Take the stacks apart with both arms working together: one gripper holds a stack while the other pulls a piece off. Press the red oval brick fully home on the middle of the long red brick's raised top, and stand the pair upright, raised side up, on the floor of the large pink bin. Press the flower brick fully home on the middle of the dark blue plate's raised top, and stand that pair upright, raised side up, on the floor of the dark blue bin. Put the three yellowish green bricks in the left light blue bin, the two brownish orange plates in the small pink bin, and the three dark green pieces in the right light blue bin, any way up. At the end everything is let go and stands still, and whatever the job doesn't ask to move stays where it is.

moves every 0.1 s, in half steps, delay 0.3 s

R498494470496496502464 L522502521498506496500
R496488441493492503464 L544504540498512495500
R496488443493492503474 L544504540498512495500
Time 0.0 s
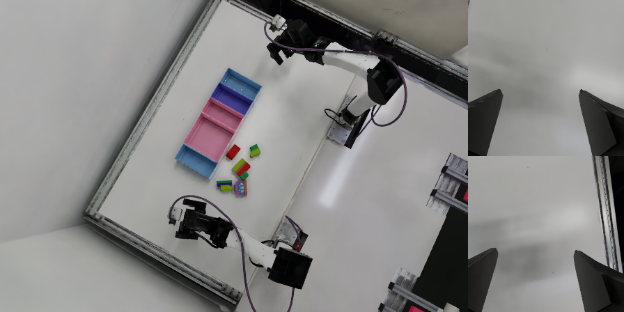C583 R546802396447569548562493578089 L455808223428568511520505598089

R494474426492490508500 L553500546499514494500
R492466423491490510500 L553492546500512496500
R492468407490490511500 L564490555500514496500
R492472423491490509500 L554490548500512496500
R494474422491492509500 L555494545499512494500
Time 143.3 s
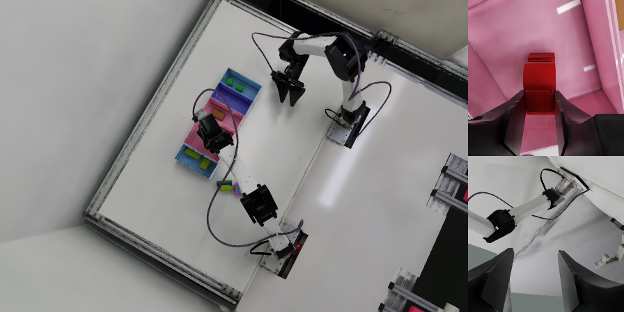C583 R553799335460533415578561486053 L481821302475592529577502563045

L500486504
L500488504
L501496502
hold
L502472499
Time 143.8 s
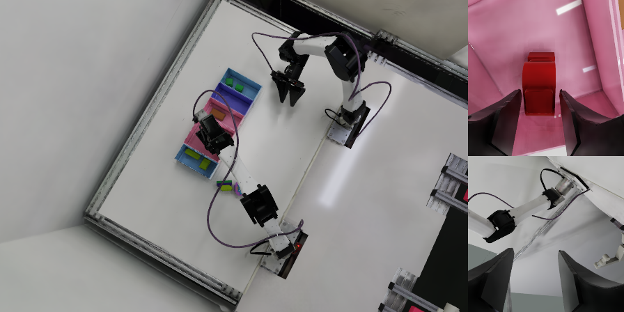C583 R553799335460533415578561486053 L481821302474592530577501564046

L502446499
L506420484501492502500
L508398473502484504500
L517412444502470505500
L523434424501460508500
L528472406499452507500
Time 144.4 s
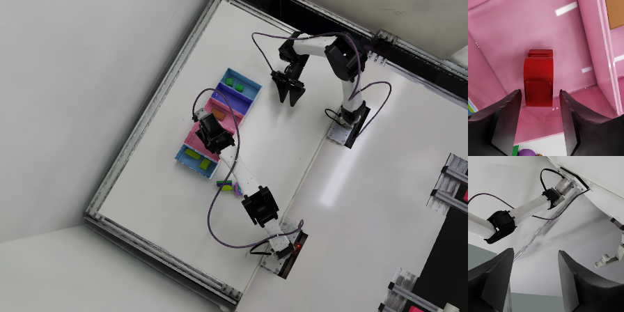C583 R553799335460533415578561486053 L482813302473591531576500566046

L526500405497448508500
L517516416500444509520
L513524420502442510520
L511526421503442512514
L511528421504442514500
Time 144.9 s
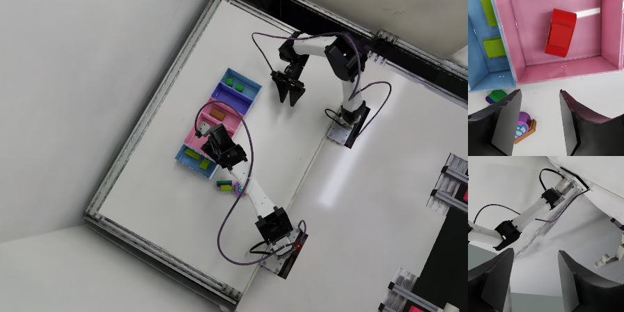C583 R553799335460533415578561486053 L489803285462590524557502582051

L511532421505442515500
L511540421505442515500
L503532444501456513500
L500536450501460513500
L497536458500466511500
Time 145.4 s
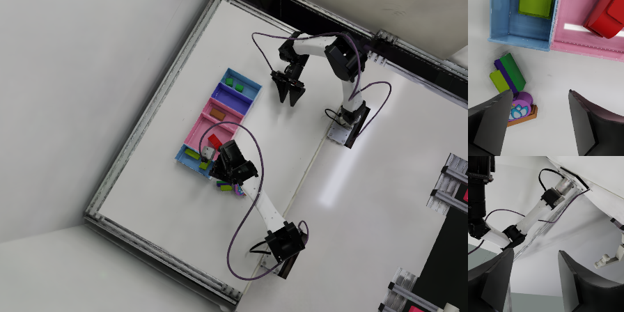C583 R553799335460533415578561486053 L494807271453587513531503595066

L502544451498468510500
L502540455497472508500
L496526471497480508500
L496524476497482508500
L496522476496484506500
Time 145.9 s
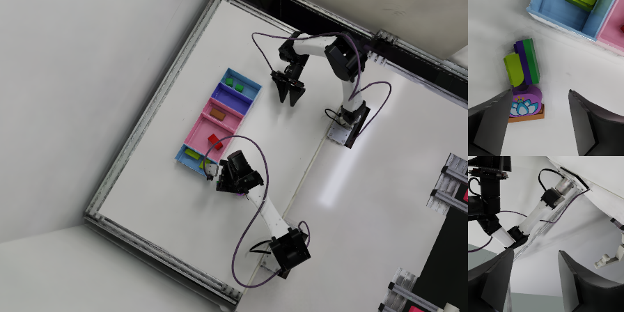C583 R553799335460533415578561486053 L496813260447585504509501600066

L499526472494486507500
L499526472494488505500
L499524472494488505500
L498522475494488505500
L497522473494488505500
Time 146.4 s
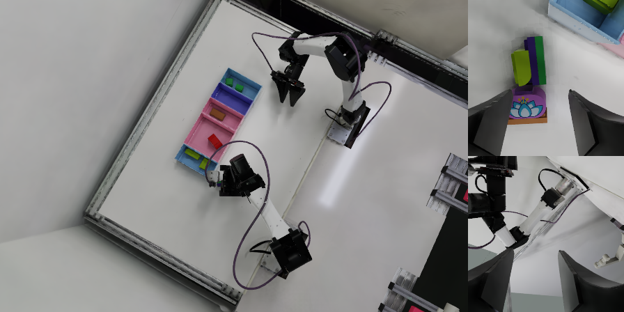C583 R553799335460533415578561486053 L497816258445584501501499600066

L497520477491490504500
L497516479491494504500
L496514482491496504500
L496514482490496502500
L496514482490498502500
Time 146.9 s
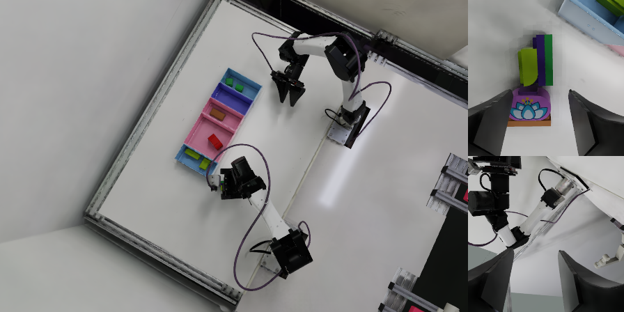C583 R553799335460533415578561486053 L498818256444583500496498600066

L495512485490498502500
L497512484490498502500
L499512487491498500500
L501512488493500499500
L503512492493500499500
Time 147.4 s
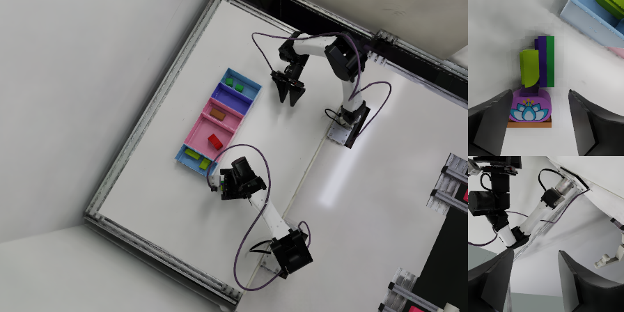C583 R553799335460533415578561486053 L497818255443582499495498600066

L503512492495500498500
L502508495
L503504497
hold
hold
